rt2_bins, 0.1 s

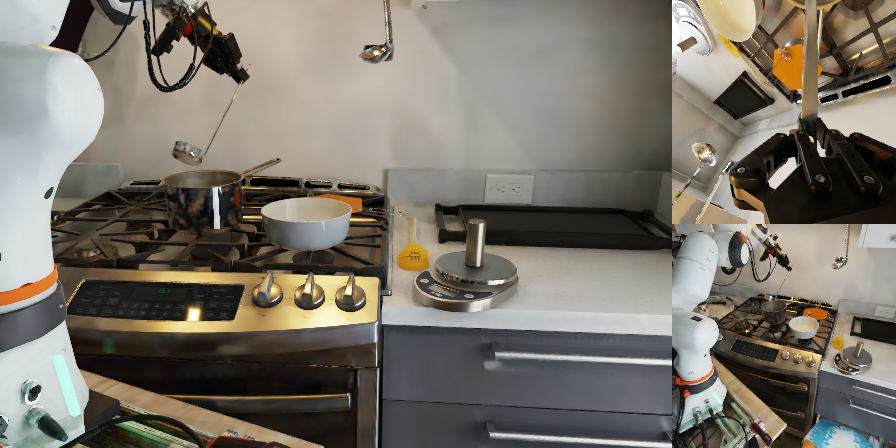R 755 232 352, 35 -53 -77, 40 83 -39, 18. Camera -318 -554 414, 85 43 -30, 45 -89 -1

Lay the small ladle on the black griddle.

0 128 128 127 128 128 128 255
